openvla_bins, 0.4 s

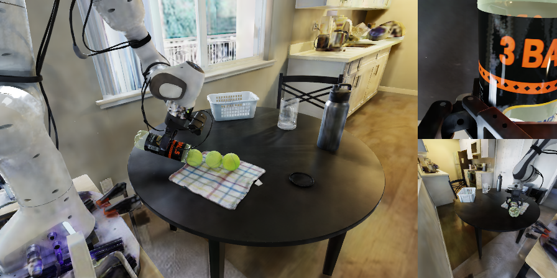R -174 35 870, -39 77 51, -18 47 -86, 75. Camera 500, -4 -89 -46

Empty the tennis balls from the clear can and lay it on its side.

114 110 156 129 123 136 102
